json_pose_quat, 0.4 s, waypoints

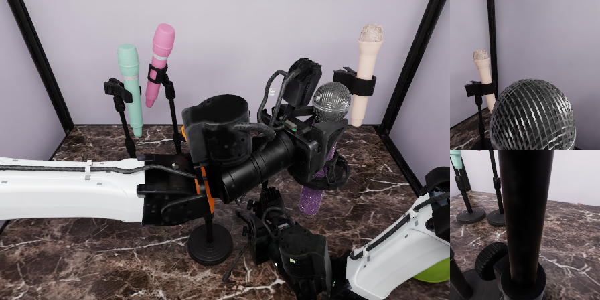R 242 -77 115, 90 40 -19, 40 -92 -3, 17. L 196 -161 398, 56 -82 10, -83 -56 5, 40. Camera -171 -21 648, 77 2 -64, 2 -100 -1
{"right": {"position": [0.242, -0.077, 0.115], "rotation": [0.140, -0.756, -0.148, -0.623], "gripper": 0.017}, "left": {"position": [0.196, -0.161, 0.398], "rotation": [0.362, 0.601, -0.298, 0.647], "gripper": 0.040}}

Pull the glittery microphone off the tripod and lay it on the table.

{"right": {"position": [0.238, -0.082, 0.101], "rotation": [0.125, -0.764, -0.171, -0.609], "gripper": 0.000}, "left": {"position": [0.197, -0.159, 0.436], "rotation": [0.354, 0.612, -0.309, 0.636], "gripper": 0.000}}
